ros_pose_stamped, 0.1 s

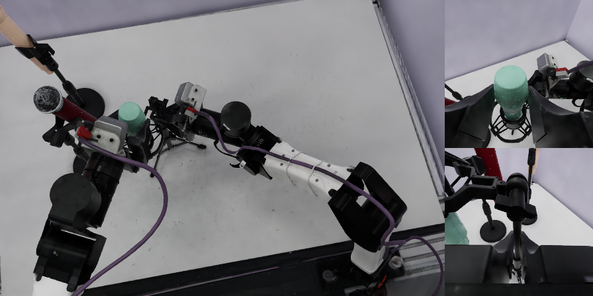R 399 90 235, 49 87 0, 87 -49 0, 10. L 329 125 403, 88 -48 -4, -48 -88 -3, 46. Camera 13 27 1137, 30 -6 -95, -20 -98 0
right_pose: {position: {x: 0.3992, y: 0.0905, z: 0.2348}, orientation: {x: -0.608, y: -0.359, z: -0.611, w: 0.358}}
right_gripper: {position: 0.0100}
left_pose: {position: {x: 0.3289, y: 0.1249, z: 0.4025}, orientation: {x: 0.696, y: -0.187, z: 0.674, w: 0.162}}
left_gripper: {position: 0.0461}

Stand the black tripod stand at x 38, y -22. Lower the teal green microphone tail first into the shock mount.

right_pose: {position: {x: 0.3994, y: 0.0905, z: 0.2348}, orientation: {x: -0.608, y: -0.359, z: -0.611, w: 0.358}}
right_gripper: {position: 0.0000}
left_pose: {position: {x: 0.3257, y: 0.1267, z: 0.3823}, orientation: {x: 0.684, y: -0.187, z: 0.684, w: 0.168}}
left_gripper: {position: 0.0001}
